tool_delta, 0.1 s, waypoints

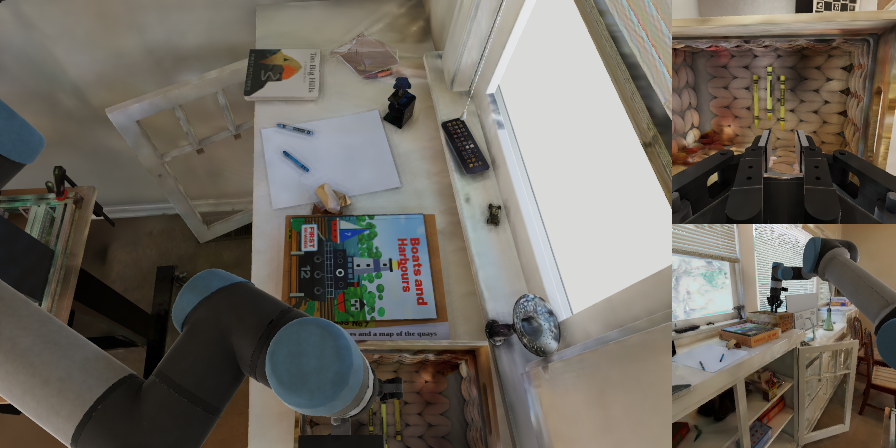R 26 655 58, 17 99 0, -99 17 0, 23. Camera 800, -1 89 45, 100 1 0

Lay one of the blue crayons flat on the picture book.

R435521472498499489501
